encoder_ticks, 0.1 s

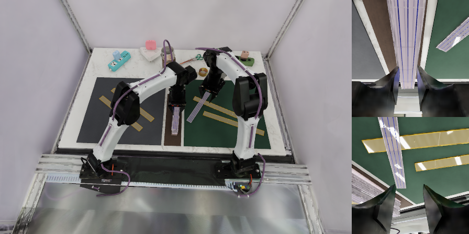R joints 15 118 100 -74 1 49, 347 -182 89, -2 0 -100, -55 -84 1, 44. L joints -47 136 125 -80 0 -44, 276 -29 68, -2 1 -100, -6 -100 -1, 27. Camera -199 -35 866, 49 1 -87, 1 -100 -1
2215,3387,3190,1205,2058,2607,44,1511,3594,3468,1140,2047,1552,27

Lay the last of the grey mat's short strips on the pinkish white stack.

2215,3387,3190,1205,2058,2607,45,1512,3591,3468,1136,2043,1553,21
